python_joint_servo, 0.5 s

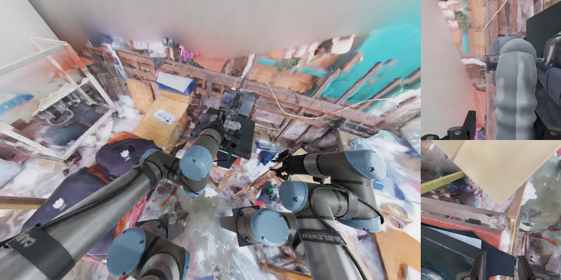R joints -103 -41 -142 -68 105 101, 229 -369 212, 35 16 -92, -89 38 -26, 40. L joints -118 -81 -133 12 90 -270, 414 -123 363, 81 -45 -37, -33 18 -93, 58. Camera 53 5 747, 55 -12 -83, -12 -99 7
right.servo_j([-1.796, -0.718, -2.479, -1.178, 1.835, 1.757])
right.gripper.move(0.040)
left.servo_j([-2.062, -1.406, -2.324, 0.216, 1.575, -4.709])
left.gripper.move(0.058)

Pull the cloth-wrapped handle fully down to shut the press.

right.servo_j([-1.756, -0.699, -2.500, -1.171, 1.805, 1.812])
left.servo_j([-2.058, -1.488, -2.424, 0.464, 1.570, -4.706])
